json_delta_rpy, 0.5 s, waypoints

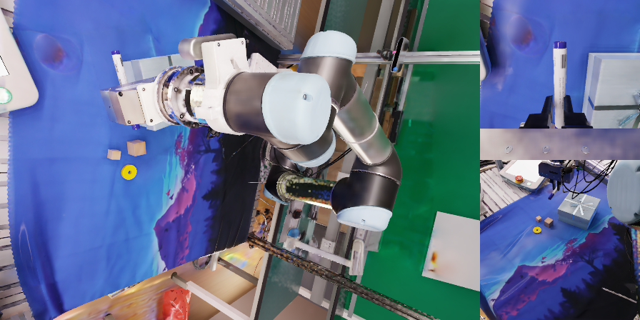R 716 -88 97, -1 0 -100, -91 -42 1, 14. Camera 991 -52 579, -81 11 -58, -59 -17 79

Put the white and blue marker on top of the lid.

{"arm": {"position": {"x": -92.9, "y": -15.8, "z": 79.5}, "rotation": {"roll": 0.0, "pitch": -0.1, "yaw": 0.0}, "grip": 0.03}}
